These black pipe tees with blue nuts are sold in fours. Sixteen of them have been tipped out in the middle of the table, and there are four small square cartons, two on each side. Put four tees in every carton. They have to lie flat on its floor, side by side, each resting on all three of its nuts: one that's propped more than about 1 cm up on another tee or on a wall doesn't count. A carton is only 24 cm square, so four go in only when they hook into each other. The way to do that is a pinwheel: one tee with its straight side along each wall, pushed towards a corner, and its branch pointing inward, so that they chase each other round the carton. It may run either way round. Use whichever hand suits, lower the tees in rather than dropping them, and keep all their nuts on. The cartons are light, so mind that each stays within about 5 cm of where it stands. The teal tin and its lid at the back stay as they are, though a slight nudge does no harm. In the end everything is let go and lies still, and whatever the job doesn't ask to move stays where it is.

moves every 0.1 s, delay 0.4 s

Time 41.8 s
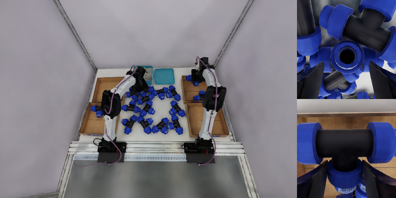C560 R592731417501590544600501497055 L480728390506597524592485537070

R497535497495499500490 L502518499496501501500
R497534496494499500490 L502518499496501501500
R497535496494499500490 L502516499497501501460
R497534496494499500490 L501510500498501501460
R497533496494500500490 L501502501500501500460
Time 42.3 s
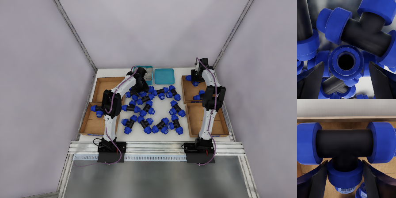C560 R592734418501589546600501496055 L480730391506597524592485537070

R497531494494500500490 L500501500500500501460
R497519494495500500490 L500501500500500501460
R498503497 L500501500500500501460
R498503497499499501514
R498503497499499501509
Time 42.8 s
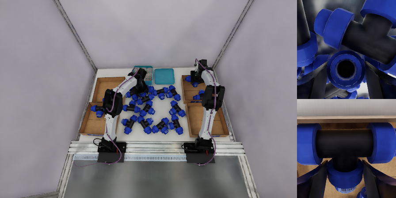C560 R592742418501591542600500496055 L481734391506598521592486537055

R498503497499499501509
R500502496
R501502496
R501502496
R501496494497500501500 L499494497499500500490
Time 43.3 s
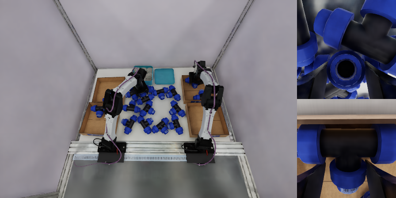C560 R591742418502590543600499497064 L481734391506598521592487537055

R500491491496500502500 L499487494498500501490
R500479490496500502500 L499475491
R500467489495500502500 L500464487
R500453491496500501500 L500451487498499500490
R501441498 L499442488
R497440495502497500500 L492438489501501501490
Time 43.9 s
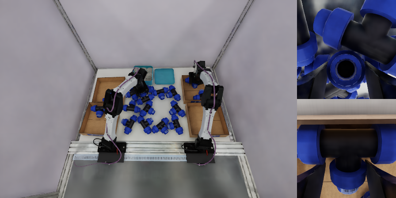C560 R591742418502591542600499497064 L481734390504598520592488536055

R493446488502493498500 L486443489502503502490
R485463473500488496506 L474456482502510507490
R480465464501483494506 L464462479503516510490
R477463459503479493511 L457466476504521511490
R478459465507477492507 L453466474505523512490
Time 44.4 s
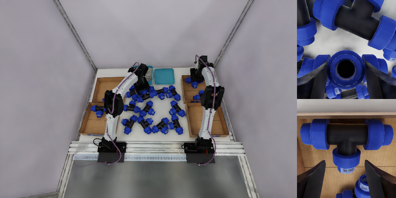C560 R591730417502592539600499497064 L483720389504598520593489534055

R480460471510477492505 L450468474505524512490
R481466470509477492500 L448472477505524512490
R482470469508478491500 L448476478504524513490
R482472470508478491500 L449479480503524513490
R482472470509478491500 L451480482503525513490
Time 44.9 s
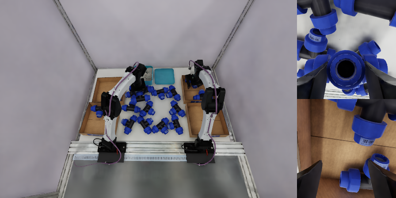C560 R582730401499595531598495518075 L474716382497598518599501514055

R482473469509478491500 L451480482502525513490
R483474469509478491500 L450481481502525513490
R483475470509478491500 L450481480501524513490
R483477470509478491500 L450481480500524513490
R483478469508478491500 L450482480499524513490
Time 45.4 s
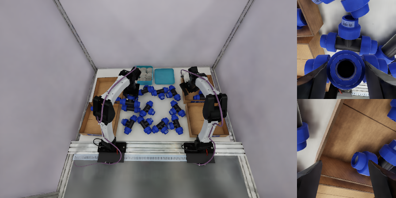C560 R572728384498595530587487547075 L457714372487598518596517480055

R482479468508478491500 L450484480498524513490
R482480468508478491500 L450486479497524514490
R483481467508479491500 L450487479496524514490
R483482467508479492500 L451489480496524514490
R484483467509480492500 L451492480495524514490
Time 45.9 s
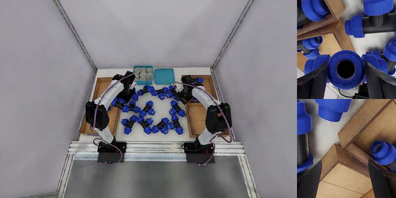C560 R564727368498595532569478569075 L442712364479596517583527452055

R484484467509480492500 L451495479494524514490
R484485467509480492500 L451498479493524513490
R483485467508480492500 L452500479492524513490
R484486466508481492500 L452501480492524513490
R486487464507482492500 L453501480491524513490
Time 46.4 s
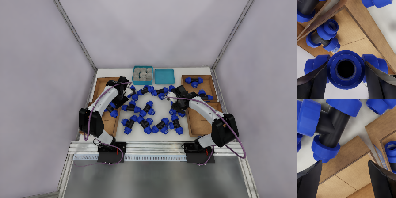C560 R555726353498594535544469585075 L427713356471594515562531427055

R488488463507482492500 L453501480491524513490
R489489463508483492500 L453501481490524513490
R488490464508484493500 L454502481489524513490
R488491466508486494500 L456502482488523513490
R495490477507492496500 L466499487492518511490
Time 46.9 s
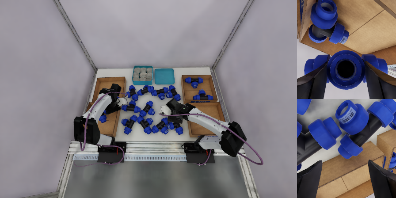C560 R544725339494591540513461591075 L412718347464593511536524410055

R498493483506495497500 L470497489493516510490
R500496487506496498500 L473496491494514509490
R499498487506496498500 L473497489494512508490
R497498487505495499500 L475497488494510508490
R498494494505499501500 L481495491496508507490
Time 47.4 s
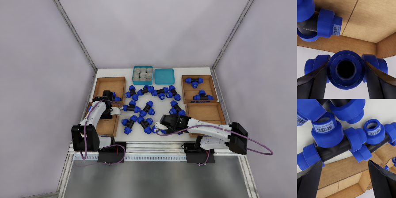C560 R537726326491590544488456589075 L400721341458590507511513401055

R499495497504500501500 L484495492497507507490
R499496499504501501500 L485495492498505506490
R499498498504500501500 L484495490498504506490
R499499498503500501500 L484495489498503506490
R498498498503500501500 L485495489498503506490
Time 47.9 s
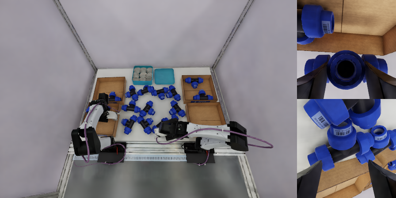C560 R535728320490589545479454586075 L394723339456589505498505400055

R497498498503500501500 L486495489498503506490
R498496500503501502500 L487495491499502506490
R499494502503502502500 L489494492500500505490
R500492504503502502500 L491493494501499505490
R499491504503502503500 L491493494502498505490
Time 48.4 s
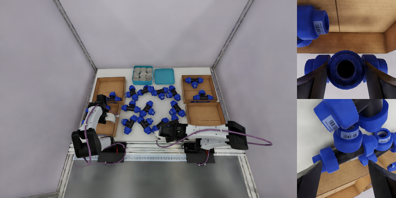C560 R535730318490589545475454585075 L391724337455589504492500400055

R500491504503502502500 L492493494502498505490
R500491504503502502500 L492493494502498505490
R500492503503502502500 L493493494502498504490
R500492502502501502500 L495495496501499503490
R499493502 L497498498
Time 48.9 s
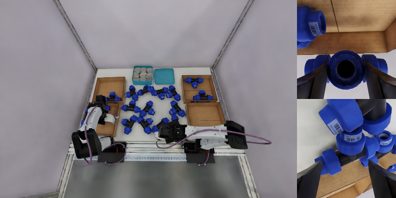C560 R535731317490589545475454585075 L390724337454589504490499401055

R499495501
R499496500
R499497500
R499497500
R498498500
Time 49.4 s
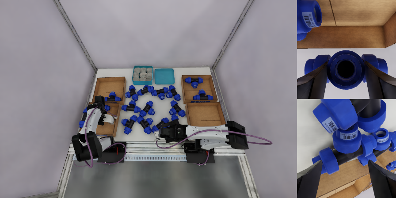C560 R535730318489587548477451584075 L388722335451587505491501400055

hold
hold
hold
R496503502500500502495 L501510501501500499490
R493506504500501503495 L501519502503500498490
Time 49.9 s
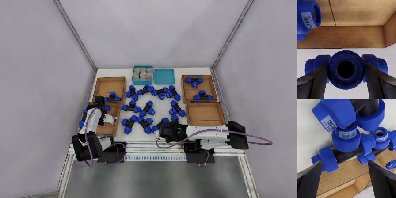C560 R535729318489587548477451584075 L388722335451587505491500400055

R491509506500501504500 L500529502503500499490
R489513508500501504500 L500533505503500499490
R491522512500501503500 L498533508503500499490
R493532514 L496532508503500499490
R497536514 L496528506503500499490
R498536512 L495530504503499501490
